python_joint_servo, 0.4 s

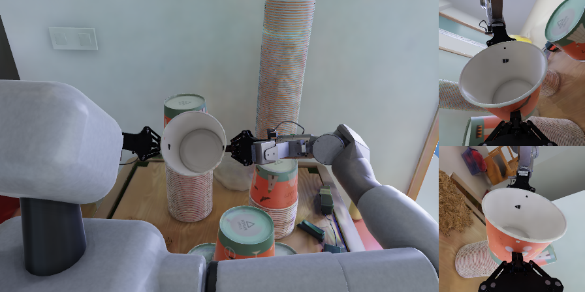R joints 112 82 -109 -97 37 -44 43, 438 -207 387, 33 91 -26, 46 8 88, 0. L joints -79 49 72 -105 -21 -9 -32, 447 -50 381, 23 -94 -26, -46 13 -88, 0. Camera -281 -222 810, 86 4 -50, 5 -100 1
right.servo_j([1.962, 1.433, -1.894, -1.692, 0.639, -0.775, 0.749])
right.gripper.move(0.000)
left.servo_j([-1.381, 0.853, 1.258, -1.832, -0.365, -0.159, -0.562])
left.gripper.move(0.000)

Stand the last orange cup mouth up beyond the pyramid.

right.servo_j([1.931, 1.420, -1.940, -1.681, 0.818, -0.633, 0.878])
left.servo_j([-1.333, 0.828, 1.269, -1.823, -0.530, -0.028, -0.596])
